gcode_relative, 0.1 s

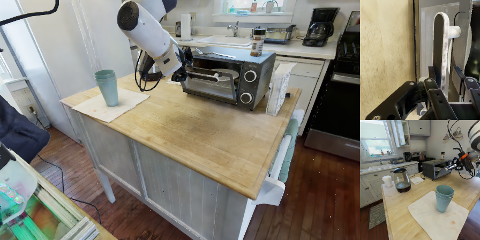R 633 -183 171, 78 -6 -63, 63 -5 78, 30. Camera 7 -549 404, 70 48 -53, 54 -84 -4

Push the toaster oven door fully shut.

G91 G1 X11.9 Y-0.8 Z6.2 A0.0 B0.0 C0.0 S29.9
